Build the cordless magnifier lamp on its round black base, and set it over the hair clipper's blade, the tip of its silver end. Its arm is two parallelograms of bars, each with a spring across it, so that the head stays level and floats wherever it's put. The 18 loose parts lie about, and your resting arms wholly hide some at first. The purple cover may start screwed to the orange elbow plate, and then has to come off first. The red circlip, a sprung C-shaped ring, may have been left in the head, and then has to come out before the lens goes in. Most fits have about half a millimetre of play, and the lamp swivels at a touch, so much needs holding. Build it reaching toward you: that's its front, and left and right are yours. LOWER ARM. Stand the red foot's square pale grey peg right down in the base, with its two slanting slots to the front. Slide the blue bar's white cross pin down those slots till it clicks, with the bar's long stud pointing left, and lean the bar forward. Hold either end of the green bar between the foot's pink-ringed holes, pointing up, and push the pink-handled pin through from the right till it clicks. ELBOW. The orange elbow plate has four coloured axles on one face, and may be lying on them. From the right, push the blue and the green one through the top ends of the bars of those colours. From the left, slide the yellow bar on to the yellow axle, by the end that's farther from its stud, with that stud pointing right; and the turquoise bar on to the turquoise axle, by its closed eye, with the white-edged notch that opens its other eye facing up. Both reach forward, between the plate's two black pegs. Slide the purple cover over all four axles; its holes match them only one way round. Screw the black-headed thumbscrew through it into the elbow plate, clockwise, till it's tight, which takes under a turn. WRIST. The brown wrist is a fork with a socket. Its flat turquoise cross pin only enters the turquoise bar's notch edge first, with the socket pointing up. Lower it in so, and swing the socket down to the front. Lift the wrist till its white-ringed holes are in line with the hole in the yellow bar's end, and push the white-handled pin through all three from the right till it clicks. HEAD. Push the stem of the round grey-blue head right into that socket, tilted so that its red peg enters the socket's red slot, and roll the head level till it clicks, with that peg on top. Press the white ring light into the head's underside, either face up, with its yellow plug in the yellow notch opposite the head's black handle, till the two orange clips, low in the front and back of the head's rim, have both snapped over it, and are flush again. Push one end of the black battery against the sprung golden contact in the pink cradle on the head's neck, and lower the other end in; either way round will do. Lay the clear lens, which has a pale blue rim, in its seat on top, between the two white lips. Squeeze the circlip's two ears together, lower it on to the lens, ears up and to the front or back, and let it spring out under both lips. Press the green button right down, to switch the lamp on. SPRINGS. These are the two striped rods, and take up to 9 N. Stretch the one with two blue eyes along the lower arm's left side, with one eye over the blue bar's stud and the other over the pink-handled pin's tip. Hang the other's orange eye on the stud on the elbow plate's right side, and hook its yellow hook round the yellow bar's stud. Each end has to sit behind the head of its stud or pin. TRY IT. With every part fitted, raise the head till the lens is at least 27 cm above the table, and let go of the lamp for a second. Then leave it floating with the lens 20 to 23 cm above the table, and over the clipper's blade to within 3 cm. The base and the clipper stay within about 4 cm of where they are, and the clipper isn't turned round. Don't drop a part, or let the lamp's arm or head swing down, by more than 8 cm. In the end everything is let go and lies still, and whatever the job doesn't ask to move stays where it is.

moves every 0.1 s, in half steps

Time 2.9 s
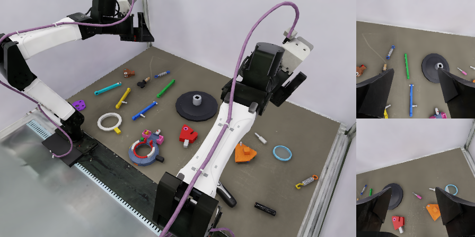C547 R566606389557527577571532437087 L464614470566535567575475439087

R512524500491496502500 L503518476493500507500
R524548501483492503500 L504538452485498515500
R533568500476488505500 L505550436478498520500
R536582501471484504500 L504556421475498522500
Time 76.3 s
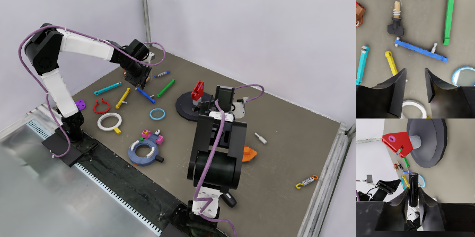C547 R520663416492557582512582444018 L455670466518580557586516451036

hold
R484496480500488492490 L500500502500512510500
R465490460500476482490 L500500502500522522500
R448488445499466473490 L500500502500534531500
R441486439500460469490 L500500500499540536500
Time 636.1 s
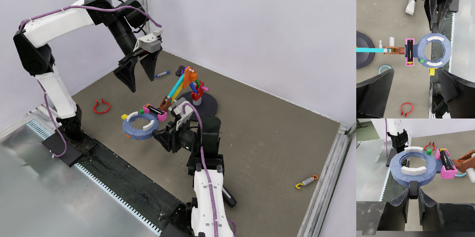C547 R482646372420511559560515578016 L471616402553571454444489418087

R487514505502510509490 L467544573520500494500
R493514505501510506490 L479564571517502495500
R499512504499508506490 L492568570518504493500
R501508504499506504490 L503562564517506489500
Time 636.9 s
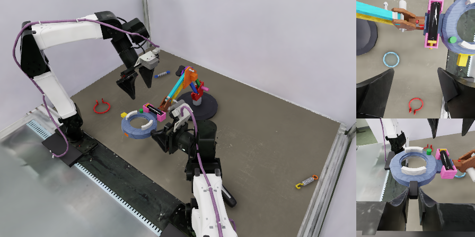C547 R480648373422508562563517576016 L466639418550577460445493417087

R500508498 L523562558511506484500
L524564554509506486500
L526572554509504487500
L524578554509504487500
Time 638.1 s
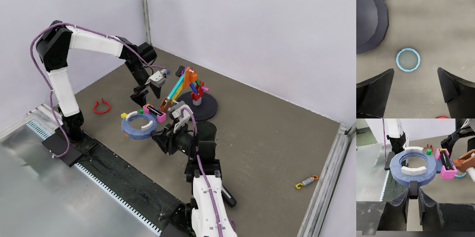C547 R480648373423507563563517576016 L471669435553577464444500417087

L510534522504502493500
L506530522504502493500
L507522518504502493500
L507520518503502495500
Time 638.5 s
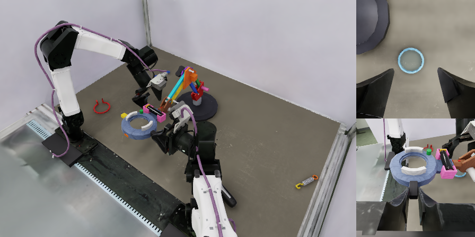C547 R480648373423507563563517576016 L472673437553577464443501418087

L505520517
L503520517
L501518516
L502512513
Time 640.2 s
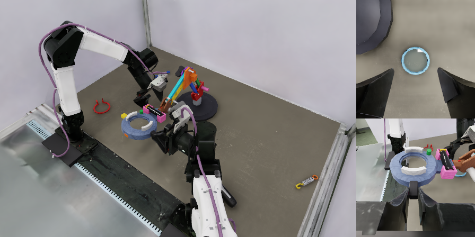C547 R480648373423508563563517576016 L473677439555576464443503418087

L509540494
L511538498500500500500
L512520500
L515514499
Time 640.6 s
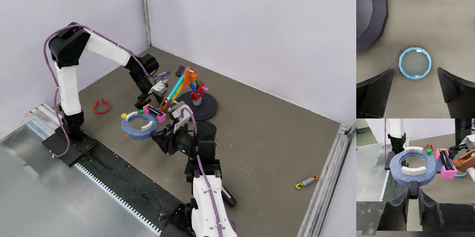C547 R480648373423508563563517576016 L473683439554576464443502418087

L513512497
L511516494
L508514491
L508514489
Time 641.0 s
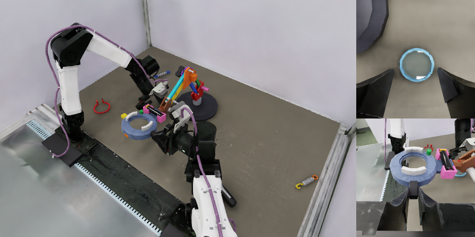C547 R480648373423508563563517576016 L474686439555576464442503418087

L510514490
L510512492
L508510491
L506504493
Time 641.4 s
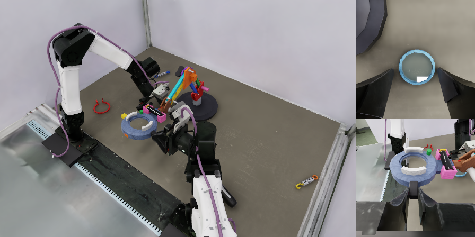C547 R480648373423508563563517576016 L474687439555576464442504419087

L506500493
L504500491
L504500491
L502500492
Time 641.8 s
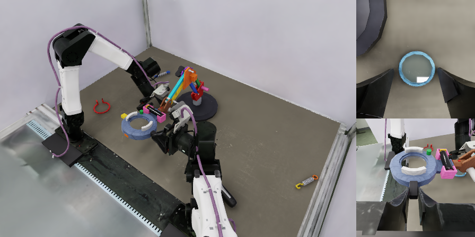C547 R480648373423508563563517576016 L475687438555575464442503419087

hold
hold
hold
hold
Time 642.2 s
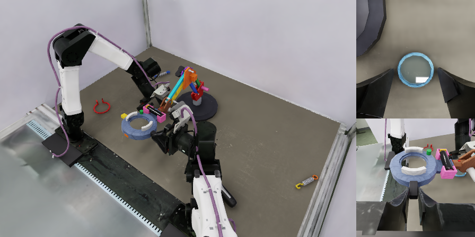C547 R480648373423508563563517576016 L475687438555575464443502418087

L500500502502500500460
L500500502502500500460
L500500502502500500460
L500500502502500500460
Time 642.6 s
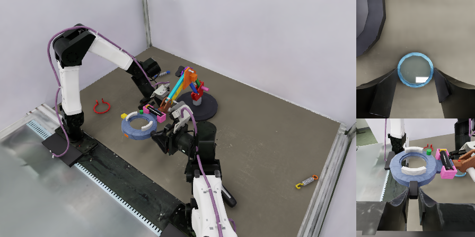C547 R480648373423508563563517576016 L475687438555576464443502418069

L500500502502500500460
L500500502502500500460
L497458504
L495414505500500500490
L484376499
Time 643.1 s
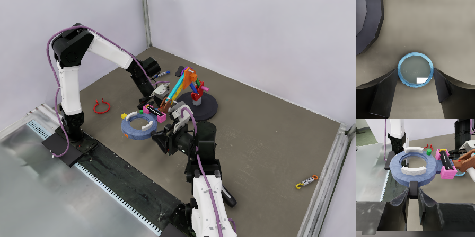C547 R480648373423508563563517576016 L474684438553576463443501418069

L478344498
L464340485498500498490
L451350472493502503490
L445362458490504508490
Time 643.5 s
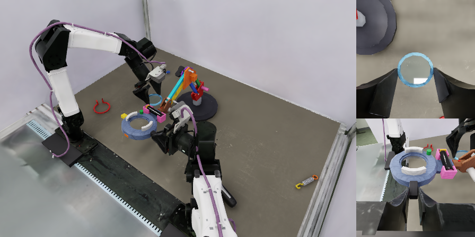C547 R480648373423508563563517576016 L472662436556575465443504418069

L446366446488506508490
L446366436488506508490
L447366428489506506490
L452370413489506506490
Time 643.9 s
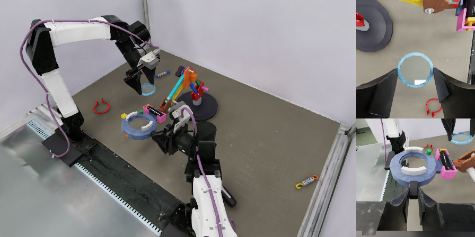C547 R480648373423508563563517576016 L467643430554576463441502419069

L454374403486504507490
L459388392484502509490
L462398384483502511490
L472424386485500511490
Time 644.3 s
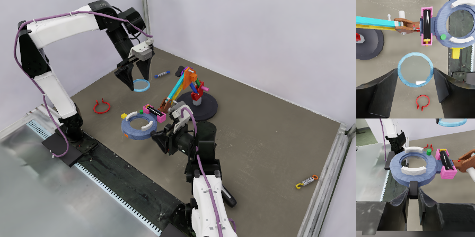C547 R480648373423508563563517576016 L465628415551575457436498423069

L479442394487498512490
L486460409490494510490
L496474418493492507490
L508484422493490503490
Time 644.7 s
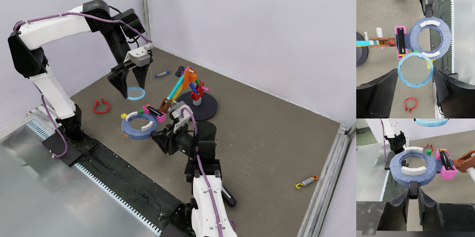C547 R480648373423508563563517576016 L463623399544575451434490425069

L517490426496490499490
L523506435496490497490
L529514449496490497490
L530516461497490495490
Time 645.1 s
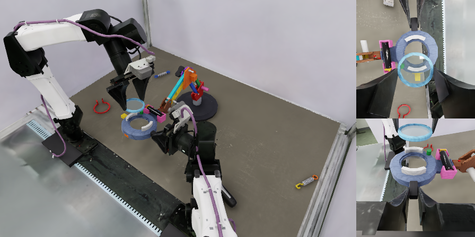C547 R480648373423508563563517576016 L465626387541576450435486426069

L530510471497490493490
L526500483500492492490
L522502490500492490490
L517504495500494490490
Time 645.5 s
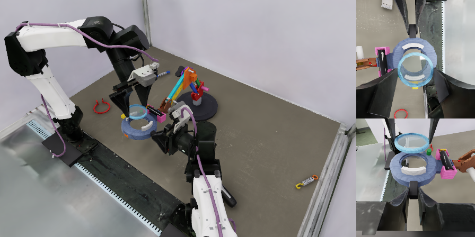C547 R480648373423508563563517576016 L467629384542576450436485424069

L515510499500496492490
L513504498500496492490
L513500498500498490490
L511500496500498490490
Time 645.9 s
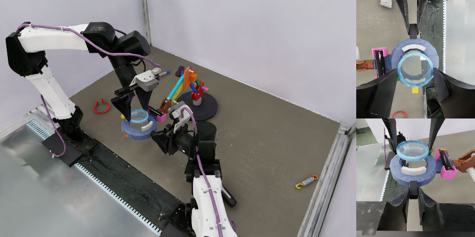C547 R480648373423508563563517576016 L467633383542576450437484424069

L511500498500498490490
L511494498500498490490
L512490502500498488490
L510486502502498488490
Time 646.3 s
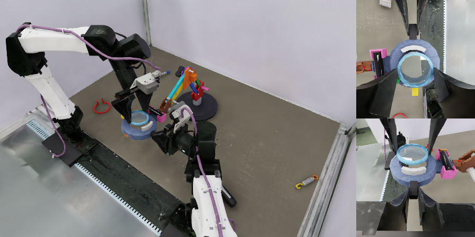C547 R480648373423508563563517576016 L467634383542576450437485424069

L508486502502498490490
L508484502502498490490
L507486504500498492490
L507486504500498492490
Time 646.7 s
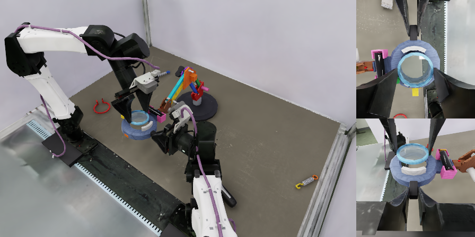C547 R480648373423508563563517576016 L468633382544575451437487423069

L505490503
L505494503
L504498503
hold
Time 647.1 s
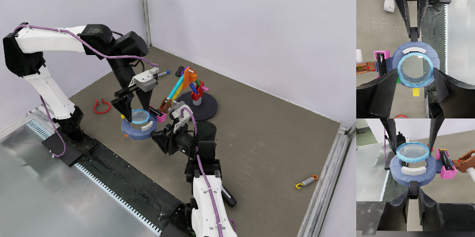C547 R480648373423508563563517576016 L468632382546574451437488423069

hold
L502506500502500502490
L502512500
L500518498501500504490
L500522498503500507490
L500522498503500507490
L500518498501500506490
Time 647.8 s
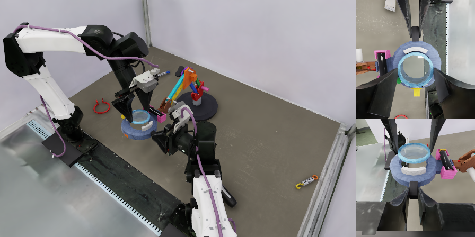C547 R480648373423508563563517576016 L468633383546574452438489423069

L499518496501500506490
L499518496501502506490
L499516496501502506490
L499514496501502506490
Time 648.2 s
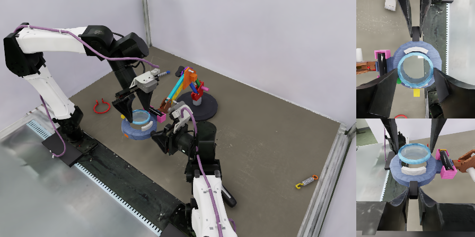C547 R480648373423508563563517576016 L468634383546575452438488423069

L499514496
L497510495
L496506497
hold
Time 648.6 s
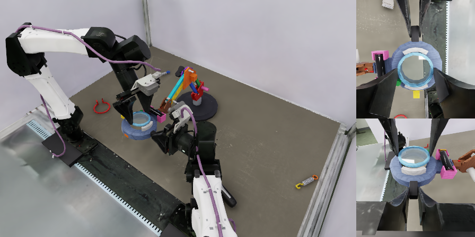C547 R480648373423508563563517576016 L468635382544576452438487423069

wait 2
L498504500
L498508500
L498512498
L500512498
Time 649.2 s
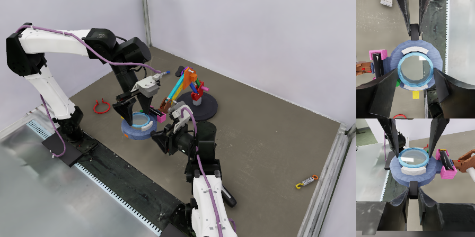C547 R480648373423508563563517576016 L468637382543576452438486423069

L502510498
L502508498
L502502498
L502496498
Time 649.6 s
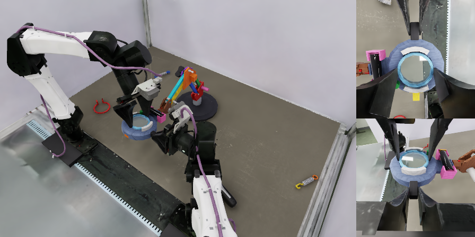C547 R480648373422508563563517576016 L468639382542577452438486423069

L502496498
L502494498
L500494498
L500494498
L502494498
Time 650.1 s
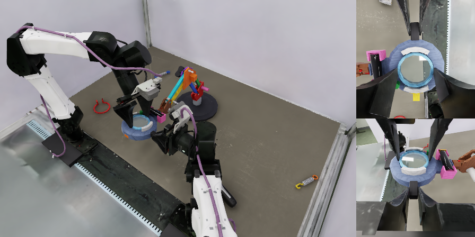C547 R480649373422508563563517576016 L468639382543577452438486423069

L502494500
L502494500
L500494500
L500494500
L502496500
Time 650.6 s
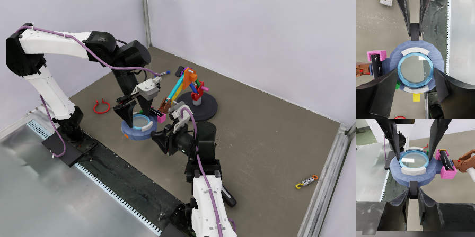C547 R480648373422508563563517576016 L468638382544576452438487423069

hold
hold
hold
hold
L498500500
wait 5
L496502499
L496502499
L496502499
hold
L496500499498500500514
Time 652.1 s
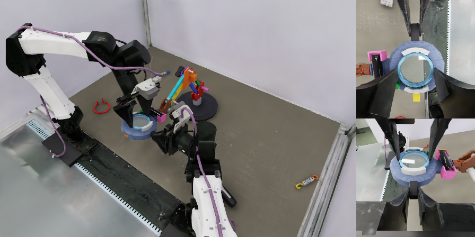C547 R480648373422508563563517576016 L468638382544576452438487423069

L498500498498500500511
L498500498498500500510
hold
hold
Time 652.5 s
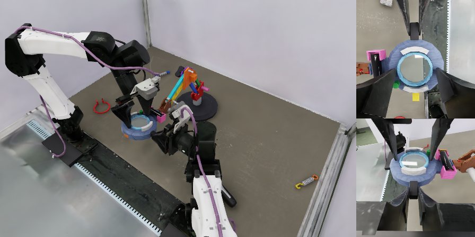C547 R480648373422508563563517576016 L467638382544576452438487423080

hold
hold
hold
hold
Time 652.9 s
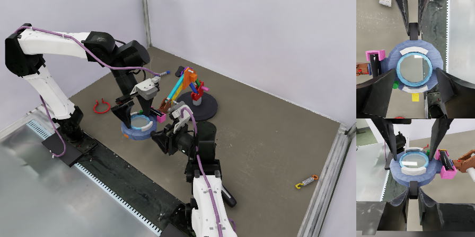C547 R480648373422508563563517576016 L467638382544575451438487423080

hold
L502492502
L501486506
L501480506
L503472507
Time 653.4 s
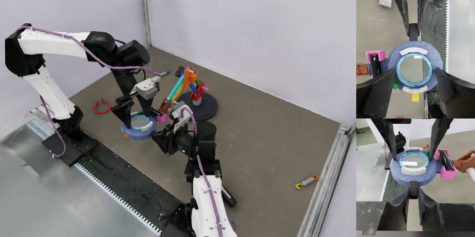C547 R480648373422508563563517576016 L468638381544575451437486423080

L501474504
L501482504
L497494505
L497496505
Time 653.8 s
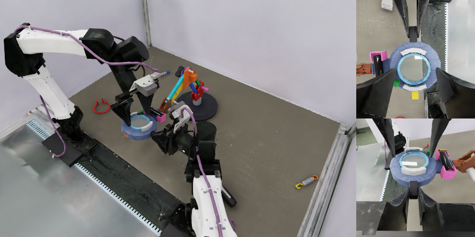C547 R480648373422508563563517576016 L468636381545574451437487423080

L499496506
L499496504
L499496504
hold
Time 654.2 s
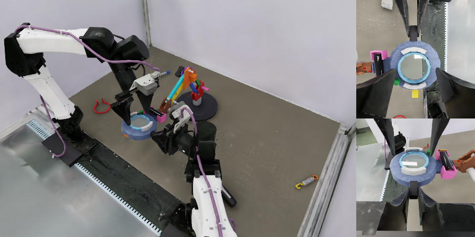C547 R480648373422508563563517576016 L468635382544575451438486423080

hold
hold
hold
hold
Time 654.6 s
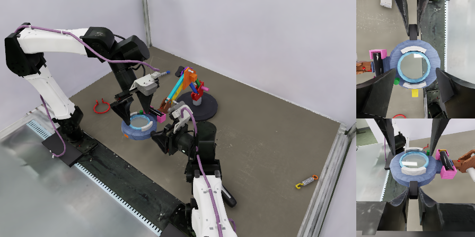C547 R480648373422508563563517576016 L467635382544575451437486423080

hold
L498472512500492500500
L491444523502484500500
L478442536504468501500
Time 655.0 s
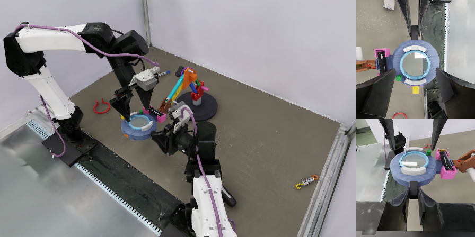C547 R480648373422508563563517576016 L468630383546574452439488422080

L464462548505456503500
L448494555506444509473
L445504562506438509473
L446516563506436509480
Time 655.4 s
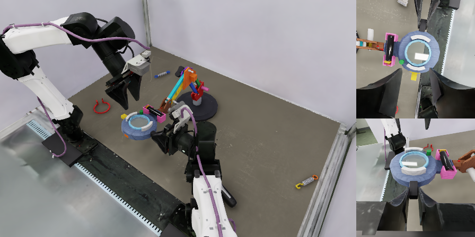C547 R480648373422508563563517576016 L462625389556574463456489411053

L450522563506434509500
L454526564506434509500
L456526567509432508500
L457528569509432506500
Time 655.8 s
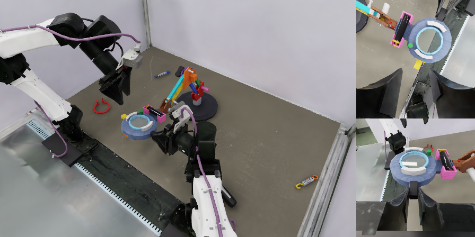C547 R480648373422508563563517576016 L455626396562576480481490402053

L455530569507432506500
L455532569507432506500
L455532569507432504500
L455534569507432504500
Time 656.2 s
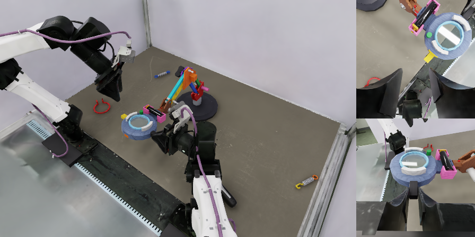C547 R480648373422508563563517576016 L449629404564577499508492401053

L455536569507432504500
L455536570507432504500
L454536568509432504500
L454540568509432504500
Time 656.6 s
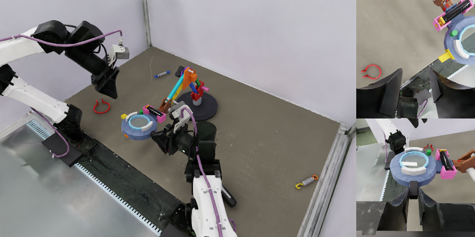C547 R480648373422508563563517576016 L443633412560577519537494407053

L451540570509432504500
L451542572509432504500
L449542571510430502500
L449544569510432502500
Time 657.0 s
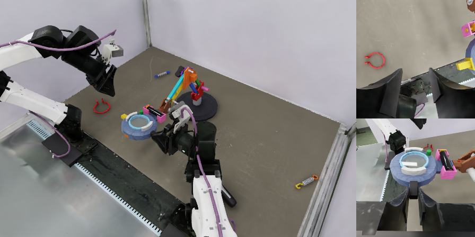C547 R480648373422508563563517576016 L437637419553577535558496419053

L450546567510432502500
L449544569512432502500
L451544570512434500500
L451546570514434501500
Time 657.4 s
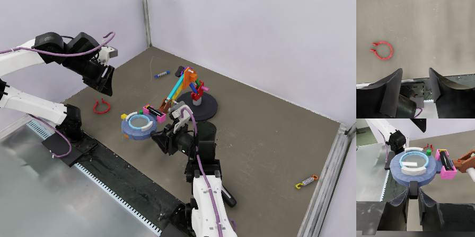C547 R480648373422508563563517576016 L430643426539578549579499438053

L451544570515434499500
L455544570517436497500
L457542571517436495500
L457544571519436496500
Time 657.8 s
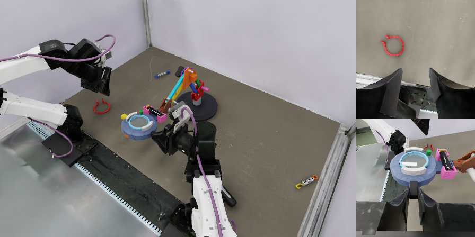C547 R480648373422508563563517576016 L424651433523578559593502462053

L457544571519436496500
L457546571519436498500
L455548572519436498500
L455550572521436498500
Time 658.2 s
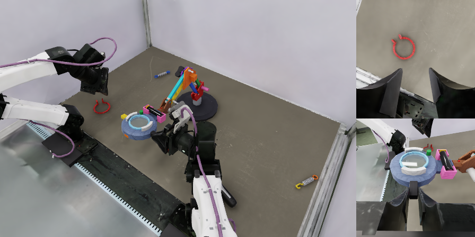C547 R480648373422508563563517576016 L418658441505576565599502489053

L453554570520438500500
L454554568520440500500
L457548563520444500500
L464540556520452500500
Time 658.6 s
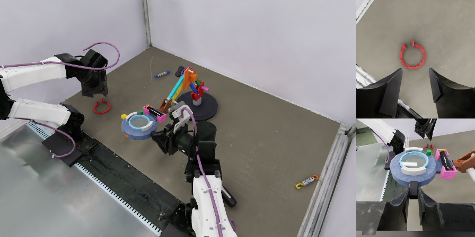C547 R480648373422508563563517576016 L412667448488575565599503514053

L470532547520460502500
L473526541520466502500
L472524535518470502500
L471522531516472503500
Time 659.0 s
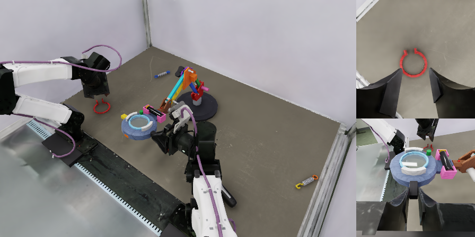C547 R480648373422508563563517576016 L411671452481574565597502525053

L472518525516474503500
L473518523515476505500
L474518519513478505500
L470518518513478507500
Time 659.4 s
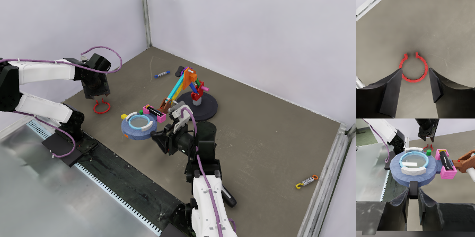C547 R480648373422508563563517576016 L410674455478573565595501531053

L472514517513480507500
L475510513513482507500
L476506509511484506500
L476504507511486506500
